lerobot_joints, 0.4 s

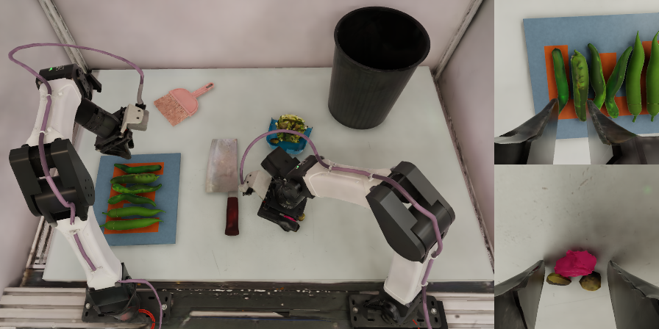R joints 44 104 61 -34 -7 -26, 232 -76 17, 8 24 -97, 94 -33 -1, 60. L joints 13 114 102 -89 33 106, 352 323 149, -1 -57 -82, -100 0 1, 26. Camera -174 6 968, 51 3 -86, 2 -100 -2
{"right_j1.pos": 43.9, "right_j2.pos": 103.9, "right_j3.pos": 60.7, "right_j4.pos": -34.2, "right_j5.pos": -6.9, "right_j6.pos": -26.0, "right_grip.pos": 73, "left_j1.pos": 13.1, "left_j2.pos": 113.6, "left_j3.pos": 102.1, "left_j4.pos": -88.5, "left_j5.pos": 32.8, "left_j6.pos": 105.7, "left_grip.pos": 31}

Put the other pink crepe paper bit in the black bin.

{"right_j1.pos": 44.0, "right_j2.pos": 104.2, "right_j3.pos": 60.8, "right_j4.pos": -33.8, "right_j5.pos": -6.7, "right_j6.pos": -25.4, "right_grip.pos": 63, "left_j1.pos": 13.1, "left_j2.pos": 113.6, "left_j3.pos": 102.1, "left_j4.pos": -88.5, "left_j5.pos": 32.8, "left_j6.pos": 105.7, "left_grip.pos": 31}
